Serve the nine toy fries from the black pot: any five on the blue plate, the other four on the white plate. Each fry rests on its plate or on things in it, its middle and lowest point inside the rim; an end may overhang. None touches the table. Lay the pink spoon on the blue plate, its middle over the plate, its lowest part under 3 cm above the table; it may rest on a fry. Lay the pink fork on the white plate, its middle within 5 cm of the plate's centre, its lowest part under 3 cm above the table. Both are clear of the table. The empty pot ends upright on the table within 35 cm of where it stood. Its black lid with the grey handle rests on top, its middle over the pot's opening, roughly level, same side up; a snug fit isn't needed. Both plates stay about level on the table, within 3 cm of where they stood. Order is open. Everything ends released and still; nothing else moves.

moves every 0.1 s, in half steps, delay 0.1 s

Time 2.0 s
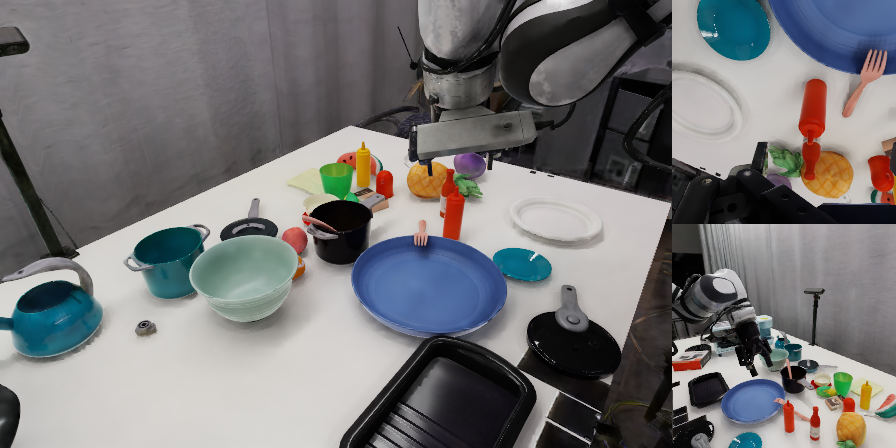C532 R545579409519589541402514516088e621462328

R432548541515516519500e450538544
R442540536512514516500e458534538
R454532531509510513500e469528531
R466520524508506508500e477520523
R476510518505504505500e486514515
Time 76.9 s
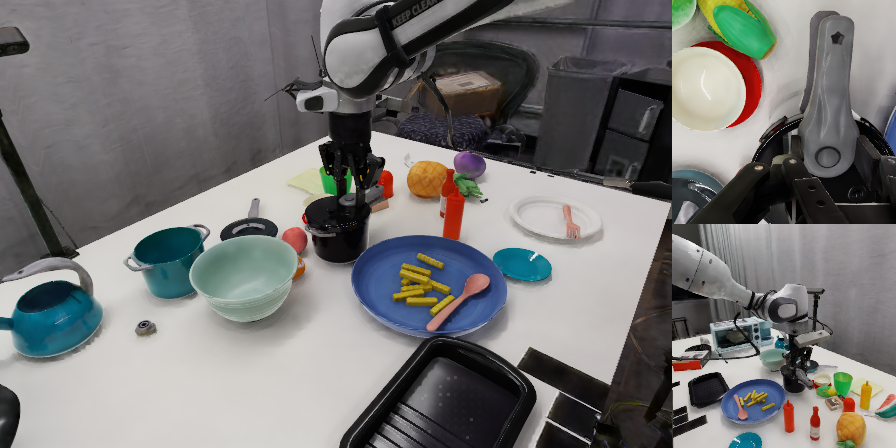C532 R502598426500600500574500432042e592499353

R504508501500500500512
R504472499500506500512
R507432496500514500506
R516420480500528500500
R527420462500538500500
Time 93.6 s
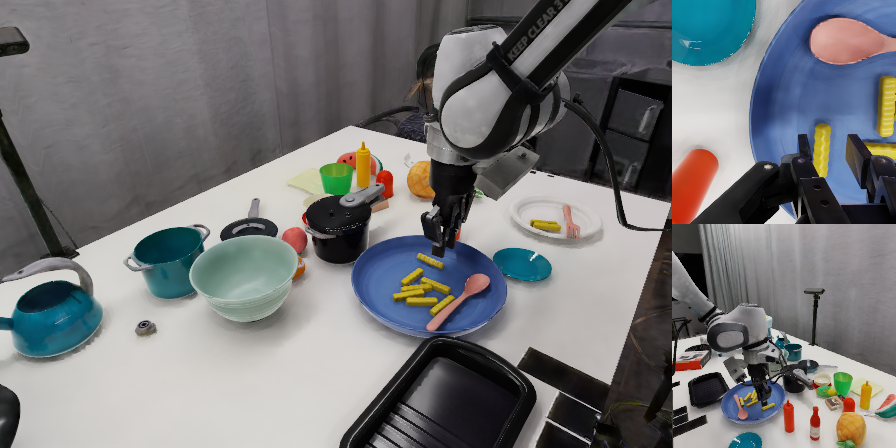C532 R541611400499600499433498426032e605473334

R481522509503506497500
R483516508502506499500
R483514508502506499500
R486514506502506499500
R486514506
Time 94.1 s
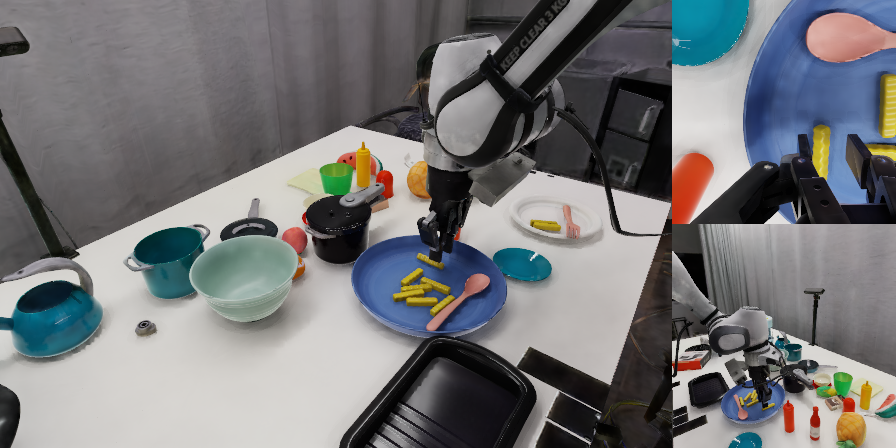C532 R540613401499600499432499427032e603474334

R488522507
R492524506
R496526505
R501522504
R501520504
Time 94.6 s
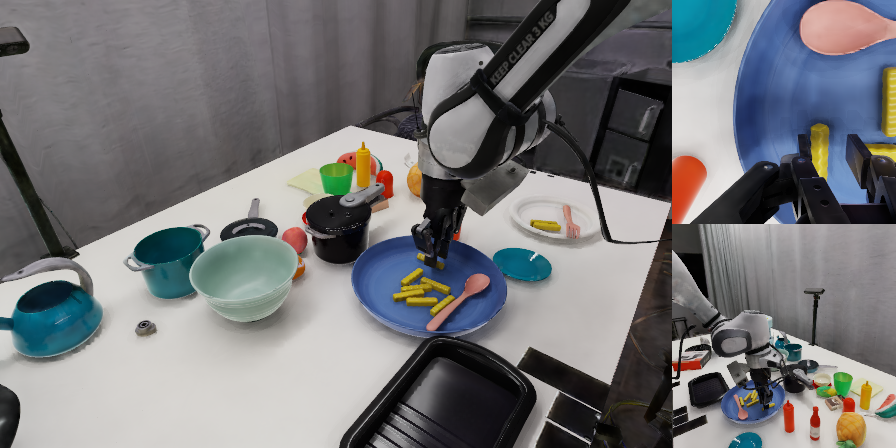C532 R539617401500600500430500428032e600476335

R499516504
R499510502
R498506501
hold
hold
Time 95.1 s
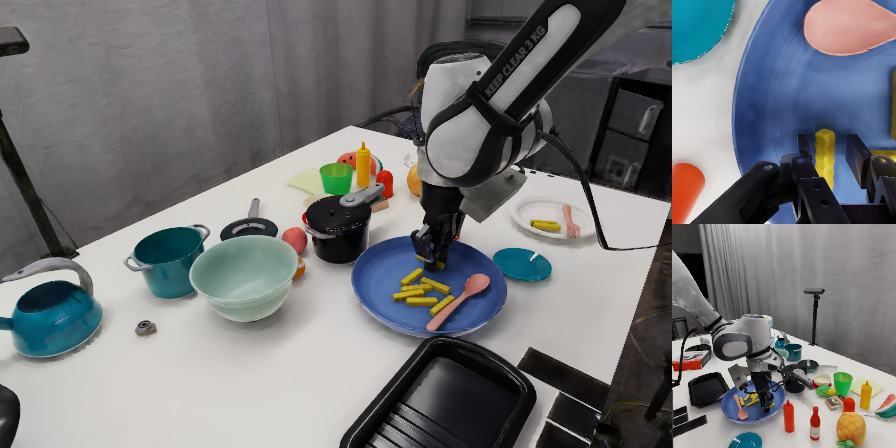C532 R539619401500600500430500429032e599478336

hold
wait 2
R500500500500498500468
R502500501500498500468
R502500501500498500471
R502500501500498500481
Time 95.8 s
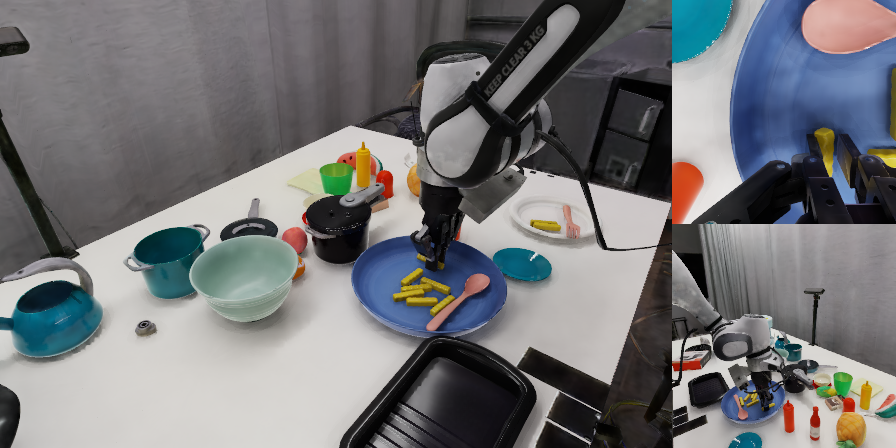C532 R538619401500600500430500429016e599478336

R502500501500498500489
R502500501500498500489
R502500501500500500489
hold
hold
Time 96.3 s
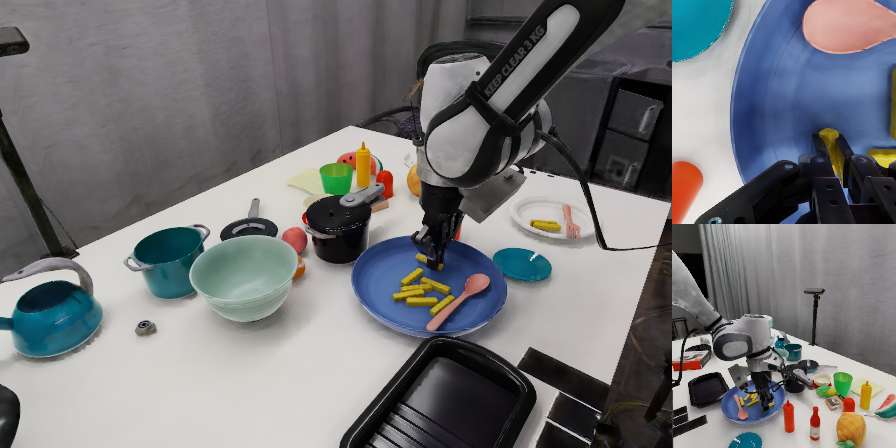C532 R538619401500600500430500428011e600477335

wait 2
R502452501500498500490
R502404501500494500490
R506360502498488499490
R517328499499484498490
R546338507497482495490
R570362516497482495490
R592414526498482493490
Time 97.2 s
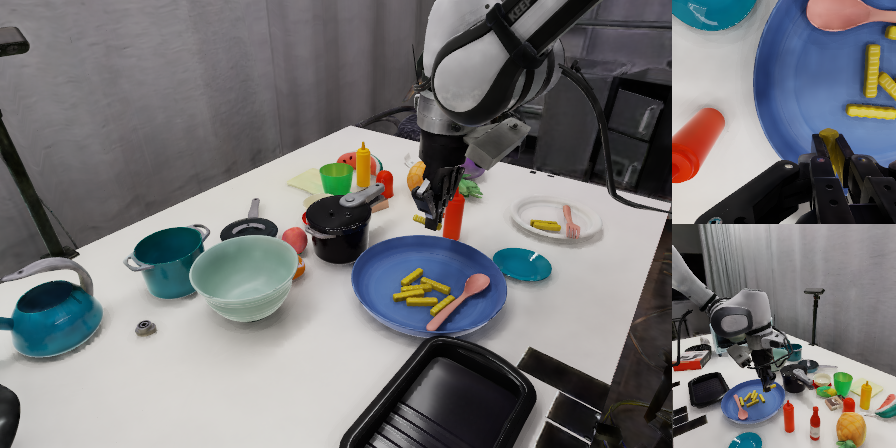C532 R537597405497600501436499423011e608470332

R606456530498482493490
R594484522498484493490
R592502522498484493490
R591508523498484493490
R576506519499486496490
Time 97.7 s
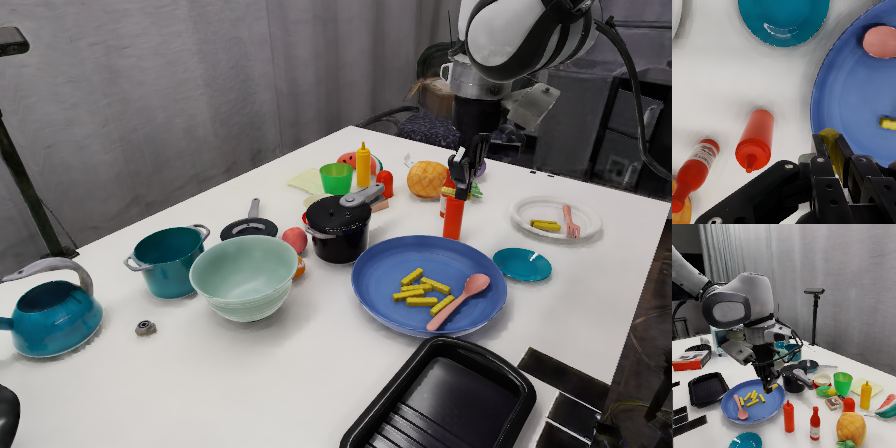C532 R551591412498600500444499417011e617465332

R580506525499486496490
R581506529501484498490
R570504526502486499490
R575506529502486499490
R578508532502486499490
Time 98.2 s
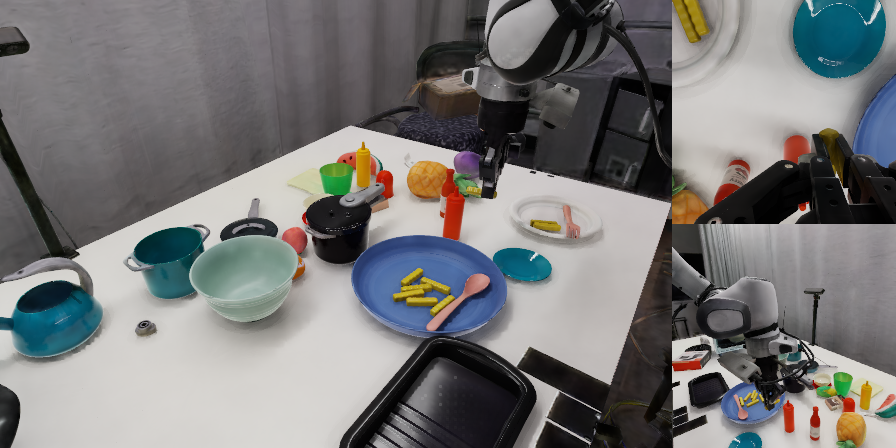C532 R564594419500600499451499413011e619465334

R568506525500488500490
R572508531500488500490
R576512534500486500490
R563512528500488500490
R568516532500488500490
